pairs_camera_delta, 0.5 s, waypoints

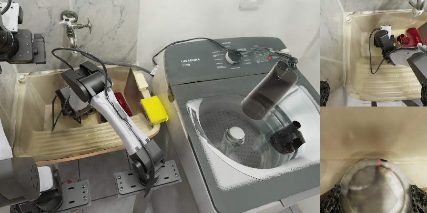R -409 -2 1097, -31 -8 95, 95 -11 30, 71. L -338 -120 541, -24 5 97, 97 -8 25, 94. Camera 921, 14 -62 -77

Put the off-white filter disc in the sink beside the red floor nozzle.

R: position x=+1 y=+1 z=+1 rotation rx=+0.3 ry=+0.2 rz=-1.3 grip=-41 | L: position x=+0 y=+0 z=+0 rotation rx=+0.0 ry=+0.0 rz=-0.1
